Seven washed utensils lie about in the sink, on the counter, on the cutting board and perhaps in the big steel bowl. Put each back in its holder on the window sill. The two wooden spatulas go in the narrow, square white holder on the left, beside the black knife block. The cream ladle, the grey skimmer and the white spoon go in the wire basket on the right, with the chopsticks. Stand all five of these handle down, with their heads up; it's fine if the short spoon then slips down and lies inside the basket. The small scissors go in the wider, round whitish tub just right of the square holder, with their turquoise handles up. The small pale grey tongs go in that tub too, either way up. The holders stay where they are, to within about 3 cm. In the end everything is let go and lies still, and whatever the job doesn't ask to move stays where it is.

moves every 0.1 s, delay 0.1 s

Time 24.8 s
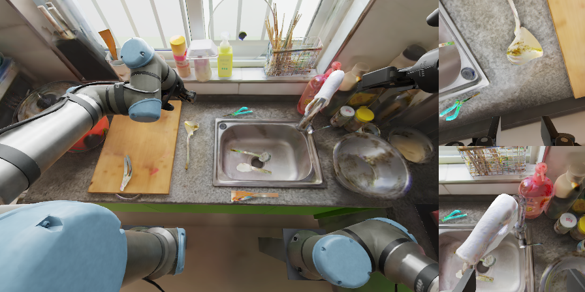C563 R593585332501586552600501498088 L468647373521594528410507544044

L506505490
L501502499
hold
hold
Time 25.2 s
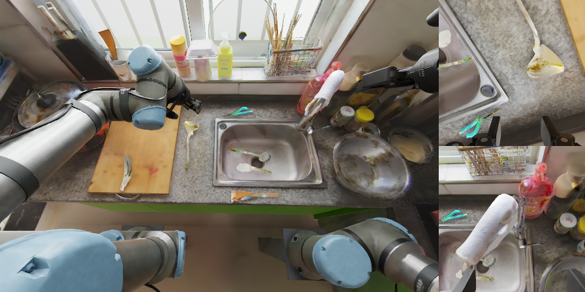C563 R593585332501586552600501498088 L472648367522595525413508548044

hold
L504504502500502501500
L517513506499509504500
L536526511498520508500
L556541513497530511500
L573555510496538514500
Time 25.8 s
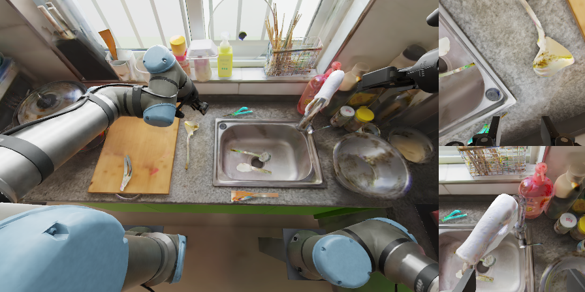C563 R593585332501586552600501498088 L480654369519596520421503561044

L588569504496544516500
L598580494496549518500
L602589482496550518500
L599592471496549517500
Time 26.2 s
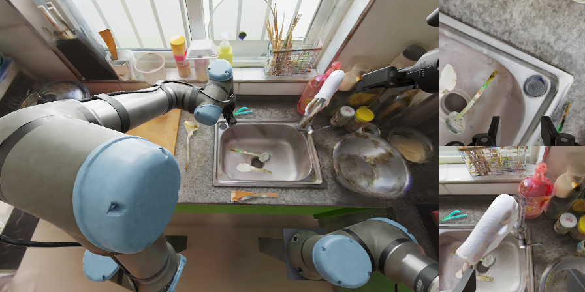C563 R593585332501586552600501498088 L512680370506599508466495594044

L589591462496545515500
L574581459496539513500
L555565462497531510500
L533541474498519507500
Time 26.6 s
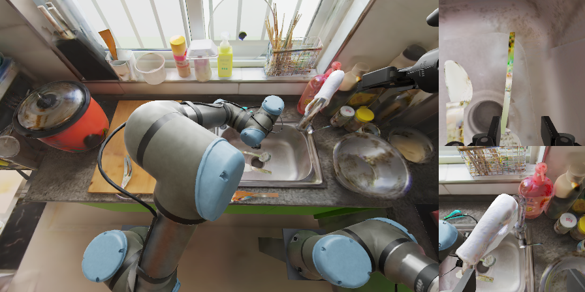C563 R593585332501586552600501498088 L543711357491599504521498598044

L514519488499509503500
L503505498
hold
hold
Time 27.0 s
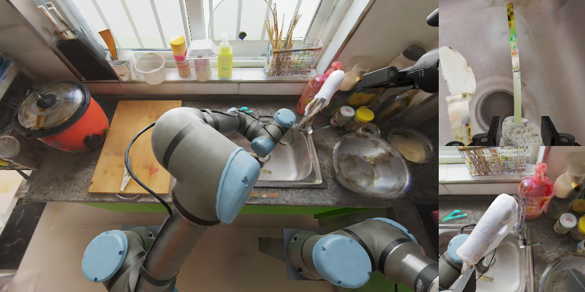C563 R593585332501586552600501498088 L549718352487599504533500594044

hold
L498507500500500500495
L498512500500500500495
L497512500500500500495
L497512500
